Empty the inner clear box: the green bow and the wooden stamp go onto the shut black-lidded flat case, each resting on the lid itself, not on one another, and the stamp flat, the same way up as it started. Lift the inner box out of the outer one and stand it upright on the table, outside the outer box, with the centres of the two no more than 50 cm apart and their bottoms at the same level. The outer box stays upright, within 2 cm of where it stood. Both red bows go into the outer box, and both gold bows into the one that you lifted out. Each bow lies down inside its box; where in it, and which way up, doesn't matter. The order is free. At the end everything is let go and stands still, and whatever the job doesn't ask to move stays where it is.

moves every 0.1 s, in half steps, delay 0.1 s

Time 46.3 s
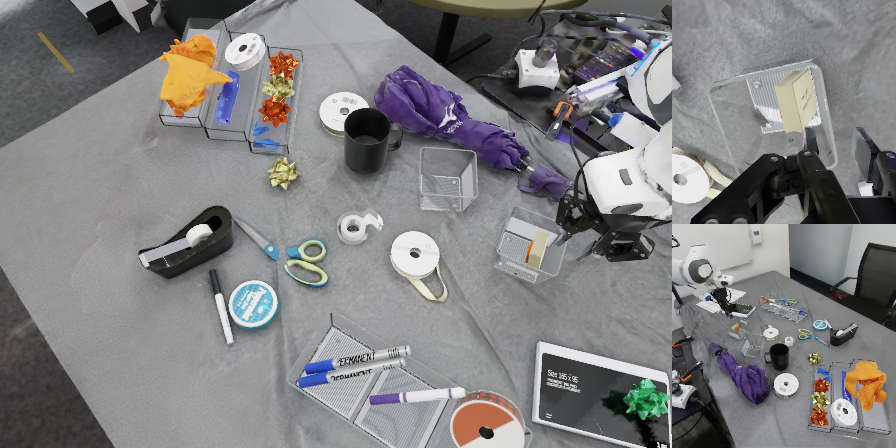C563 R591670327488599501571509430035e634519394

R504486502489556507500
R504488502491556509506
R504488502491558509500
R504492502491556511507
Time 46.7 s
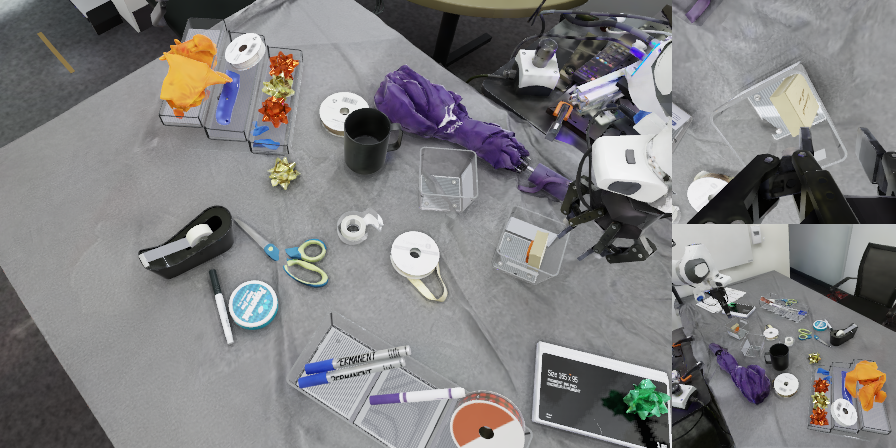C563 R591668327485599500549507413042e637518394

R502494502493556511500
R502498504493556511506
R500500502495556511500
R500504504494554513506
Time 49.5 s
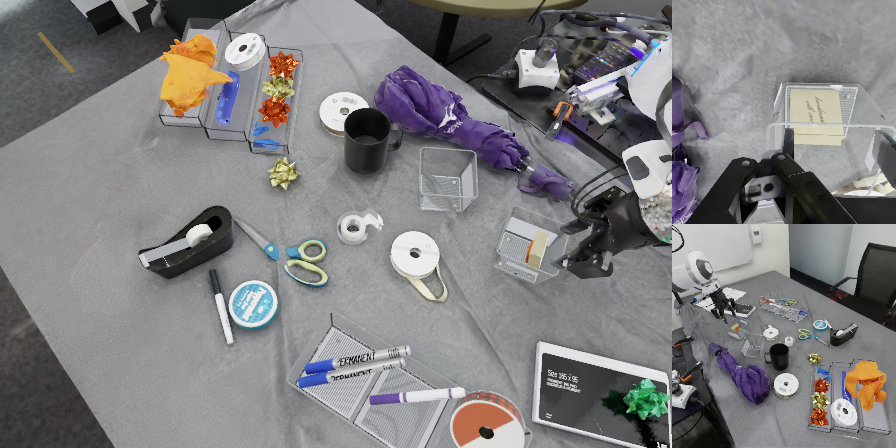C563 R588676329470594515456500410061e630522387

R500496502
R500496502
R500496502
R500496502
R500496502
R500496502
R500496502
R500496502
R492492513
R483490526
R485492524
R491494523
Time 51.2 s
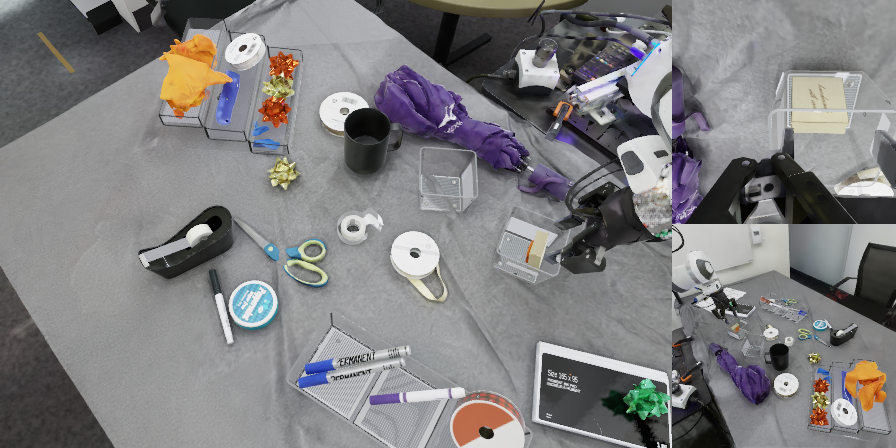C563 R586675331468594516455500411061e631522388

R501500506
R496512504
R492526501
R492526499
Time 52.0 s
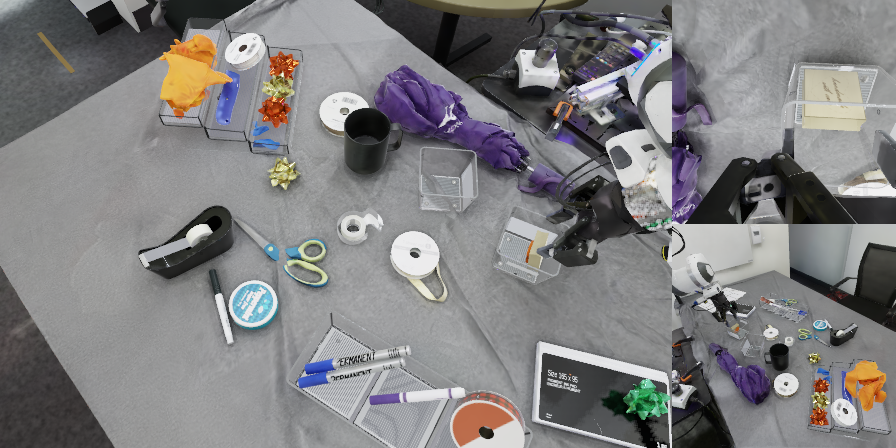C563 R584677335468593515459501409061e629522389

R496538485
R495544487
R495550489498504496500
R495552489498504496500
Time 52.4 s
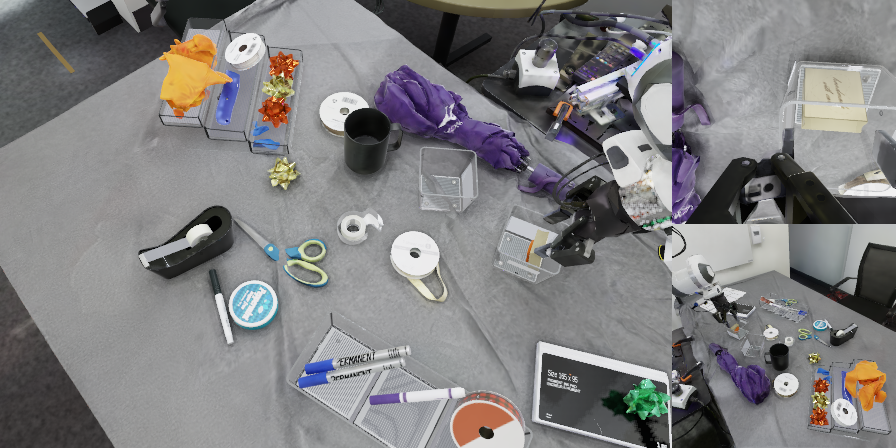C563 R584679336467593515459500409061e627523388

R496546485
R498536482498506498500
R498528480
R498522480
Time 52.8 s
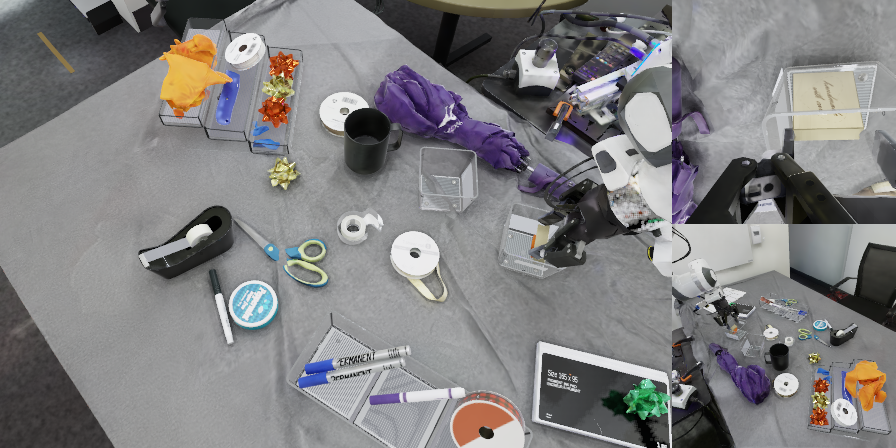C563 R583682336469594515459501409061e624525387

R496520479
R496518479
R496518479
R498516482
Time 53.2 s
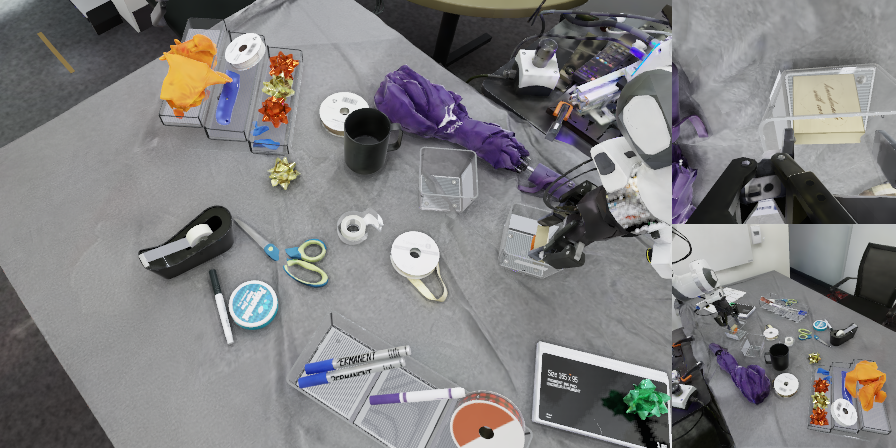C563 R583683335469594515458500409061e623526386

R497514488
R499508494500500500460
R496502500502500502460
R498498504502500502460
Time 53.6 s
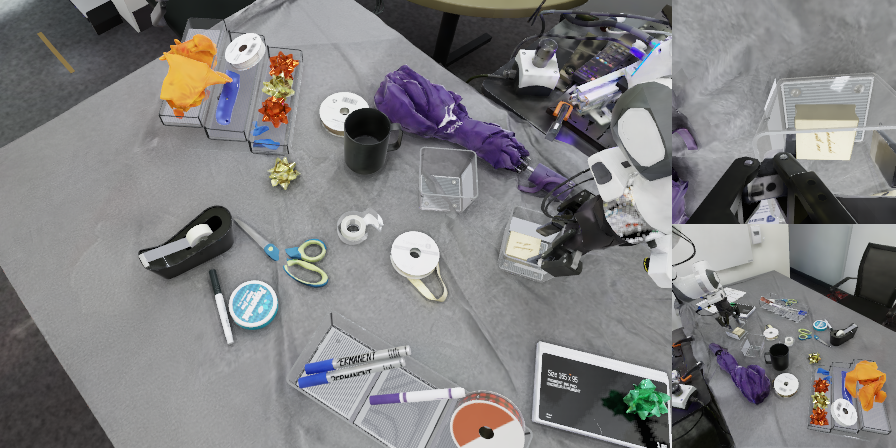C563 R583685333470594514457500410048e621528385

R497494506502500502460
R499494506502500502462
R499494506502500502472
R500494504502500502482
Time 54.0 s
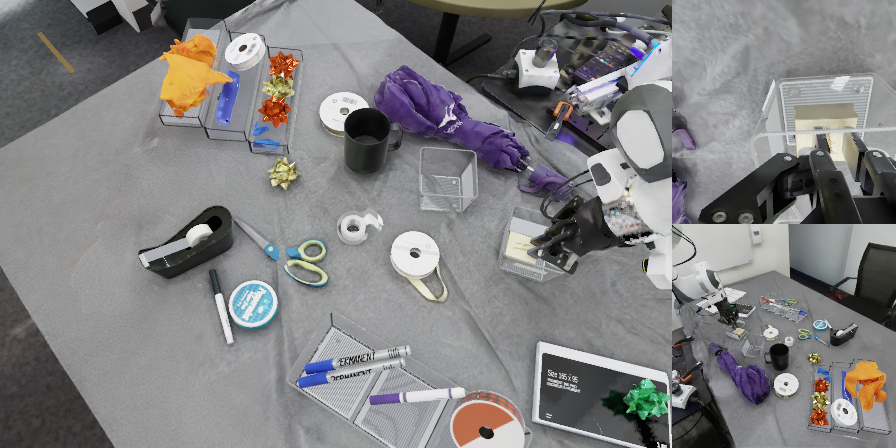C563 R583685333469594515457500410008e620528385

R500494502500500500492
R500494502
R500494502
R500494502
R502494502
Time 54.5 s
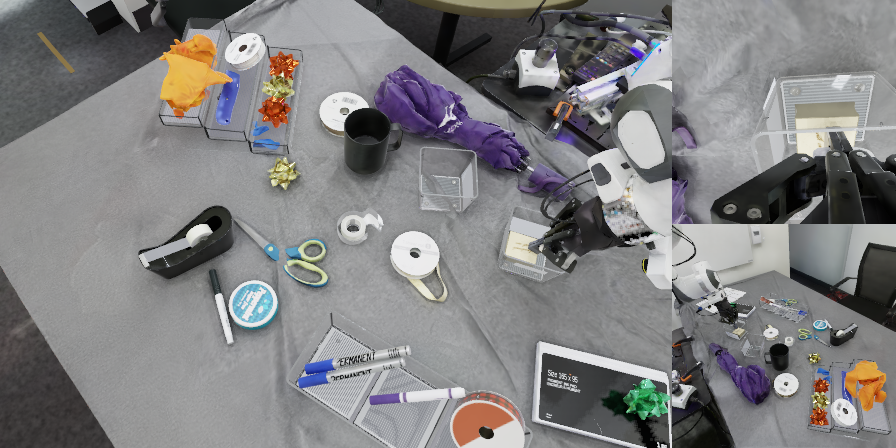C563 R583685333469594515457500410000e621528385

R502496502
R504498502
R506500505
R506500505
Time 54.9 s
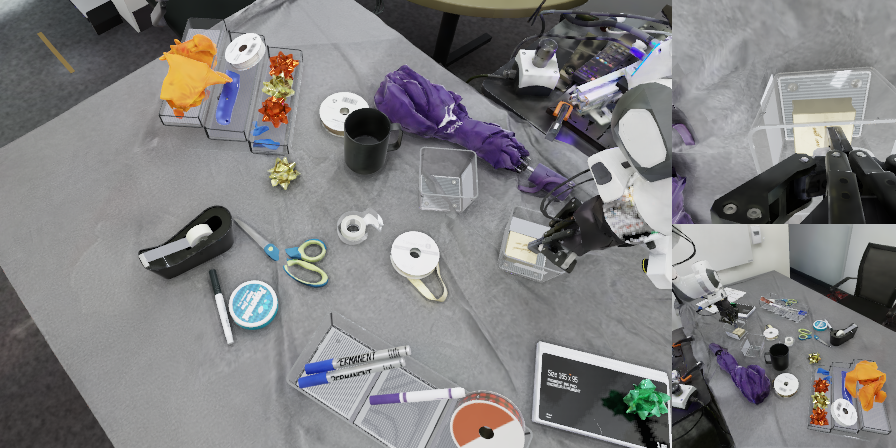C563 R582684333468594515457500410000e621527385

R506500505
R504500502
hold
hold
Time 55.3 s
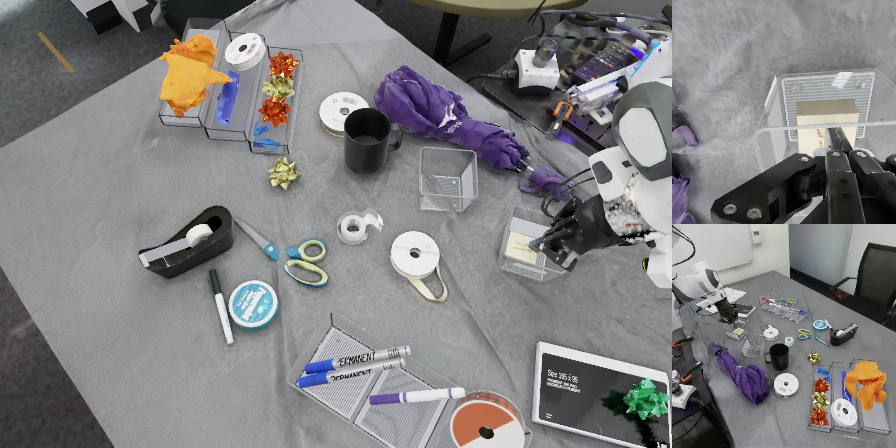C563 R583684334469594515456500410000e621527385

hold
hold
R506484503
R511468509
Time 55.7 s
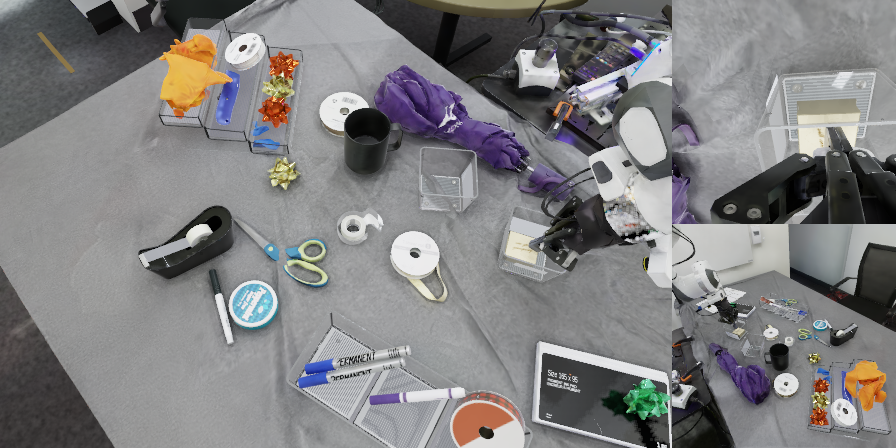C563 R583684334469594515457501410000e623526386

R511444507
R508426505
R506434503500484500500
R508450501500470498500
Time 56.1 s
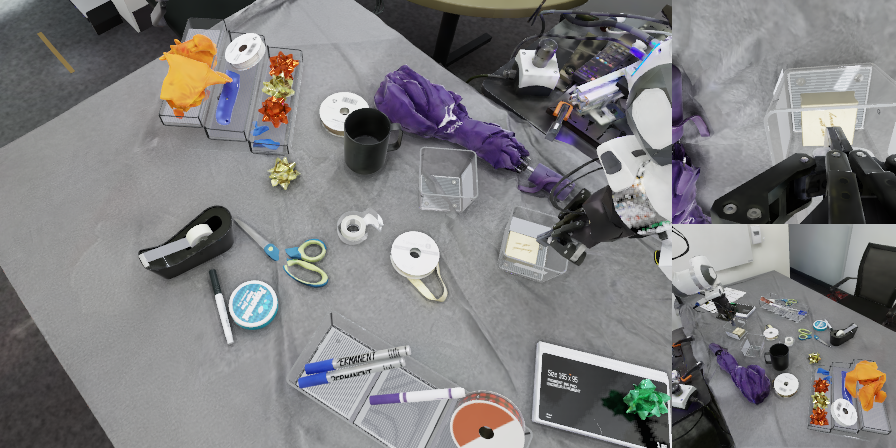C563 R584677334471594515458501409000e628523388

R510470503501458494514
R512486503501452490500
R510494501501450488500
R510496499501448488494
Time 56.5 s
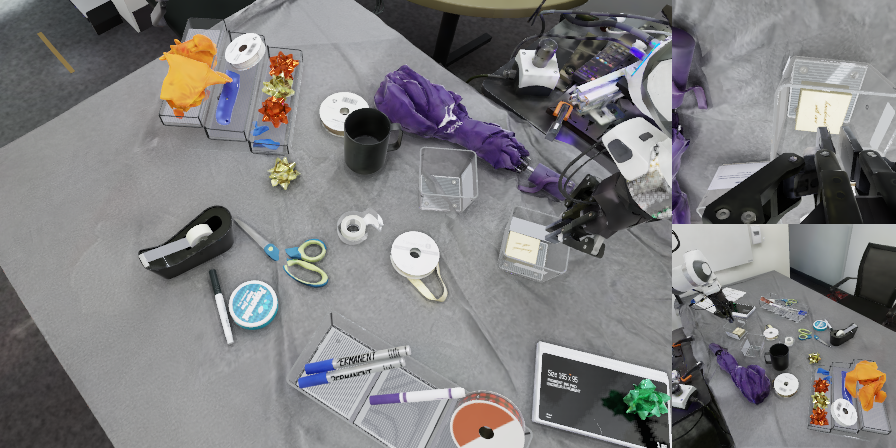C563 R586673334472596508480503402014e633520392

R511498495501446488494
R511498493503446490495
R511498493503446490500
R513498493505446491500
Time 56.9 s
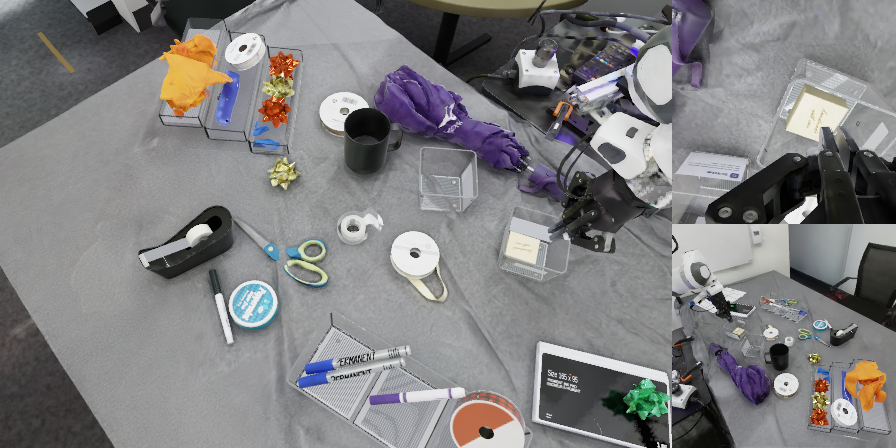C563 R587673333476597502507504400008e634519393

R513496493505446491500
R513496493507446491500
R513496493507446491507
R511496493507446493507
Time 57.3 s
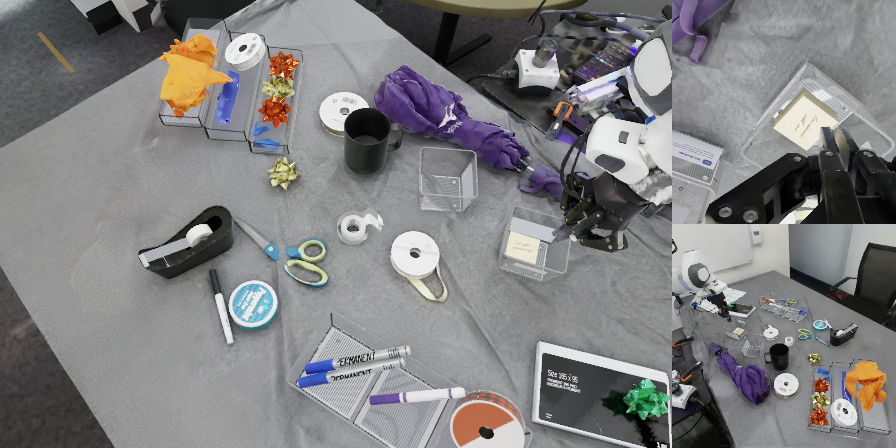C563 R589673333481598500535506406009e634519394

R511498493507446493507
R511498493509446493500
R513498493509446495500
R511498493511446495500
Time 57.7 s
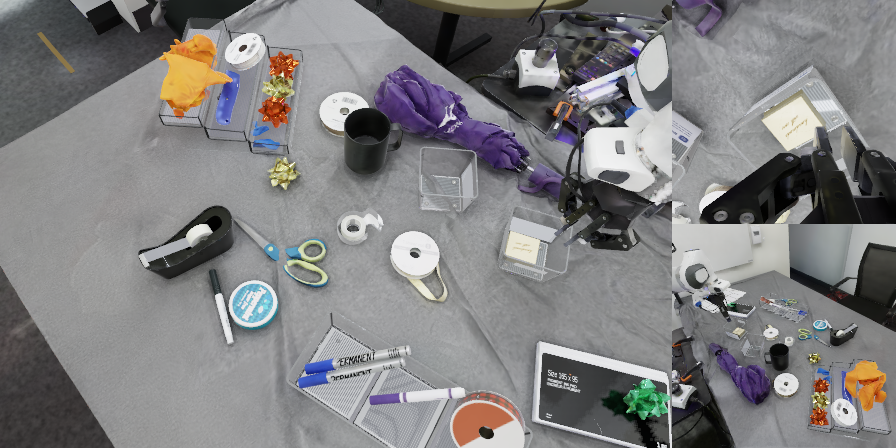C563 R591672332486599499559508420016e634519394

R511498495511446495500
R510498497513446495500
R510498499514446498506
R510498499516448498506
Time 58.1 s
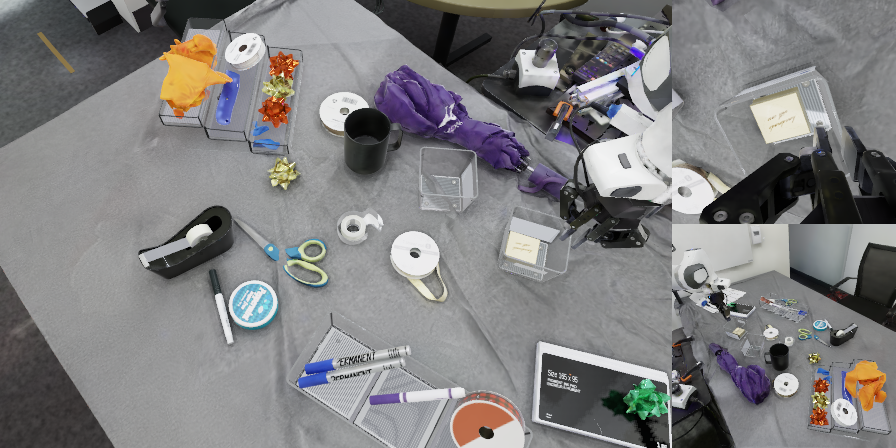C563 R593672331488599499580509440017e635519394

R508496497516448500507
R507494495516448500500
R501494494512462501500
R495494493508478501500
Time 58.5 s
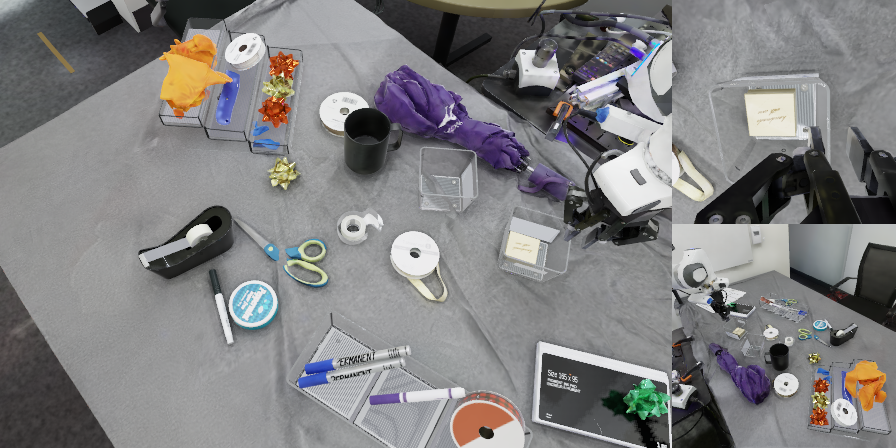C563 R595672332489599502592511463024e635519394

R491494493506490501500
R491494493506496501500
R491494493
R491494491
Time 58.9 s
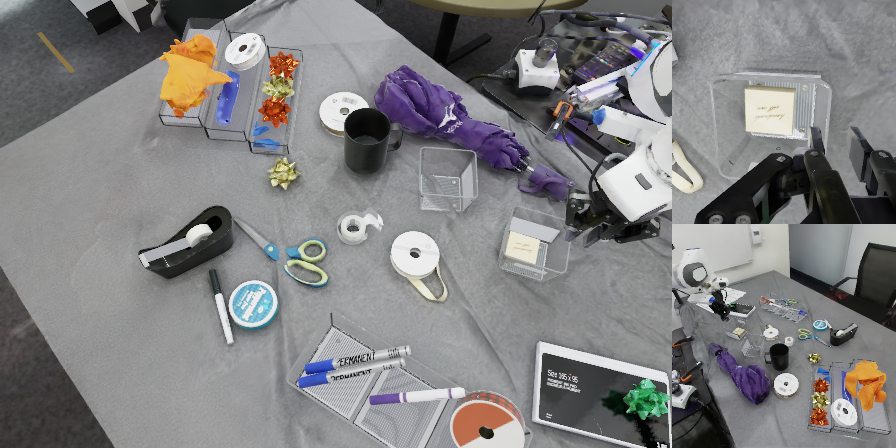C563 R595672332489599503594511467024e636519394

R493494491
R495498493
R498500496
hold
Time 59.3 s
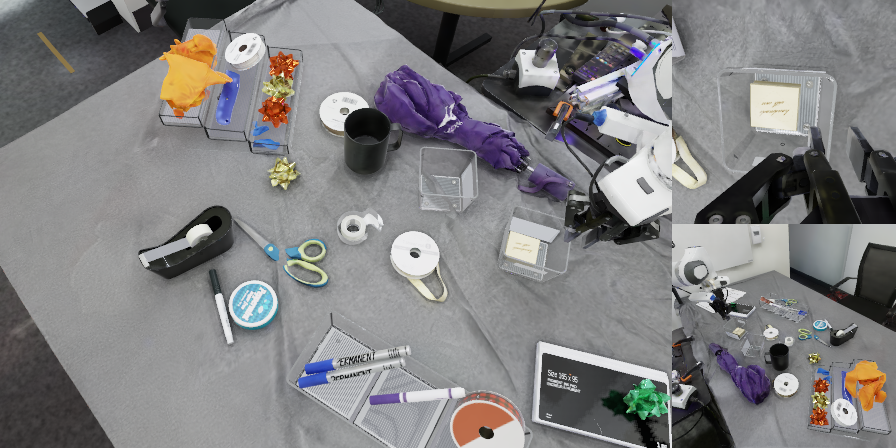C563 R594671331488599504594513468024e636519394

R502504498
R504504498
R504504498
R504504498
R504504498
R502504498
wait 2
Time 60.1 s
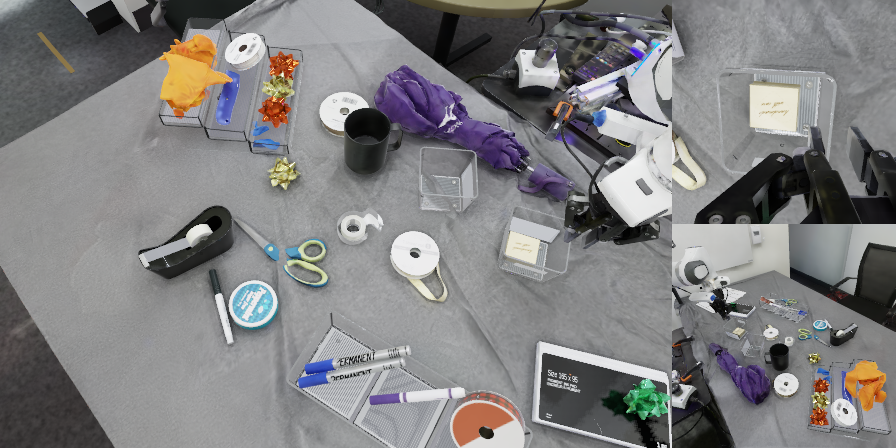C563 R594672331488599504594512468024e635519394

hold
hold
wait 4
R498512500500498500500
R496524498500496500500
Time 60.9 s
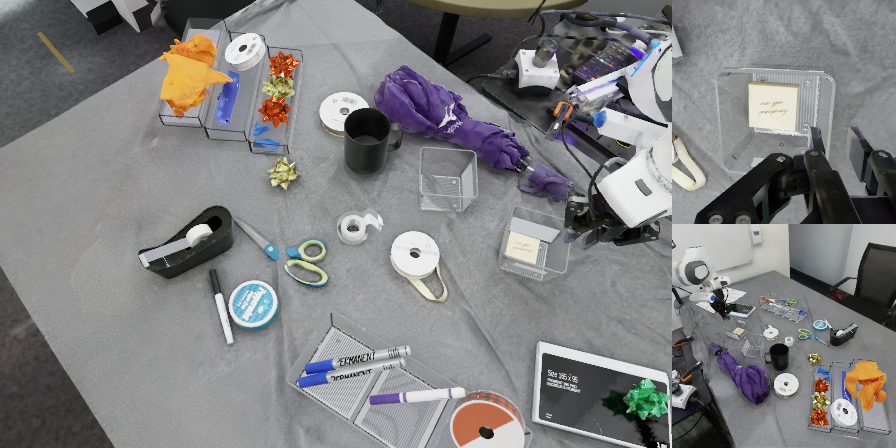C563 R594672331488599504594512467024e634519394

R498524498
R500528496498496500500
R501528492
R501526492496494500500
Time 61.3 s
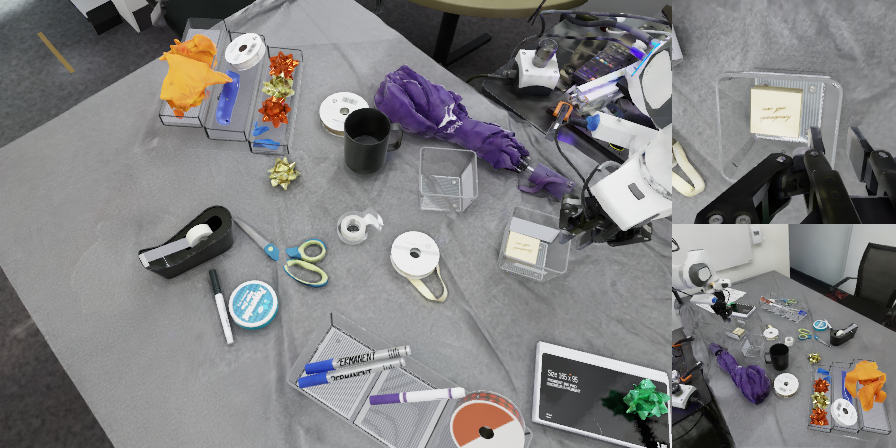C563 R593675332488599505594513469024e630521394

R503520490
R503518490
R503518490
R503518492
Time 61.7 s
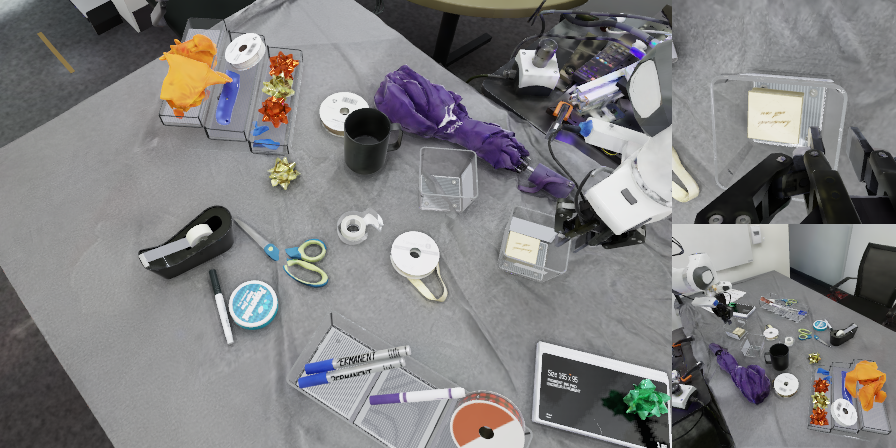C563 R593678332488599505595513470024e626522393

R503520492
R505516492
R505510491
R505504491
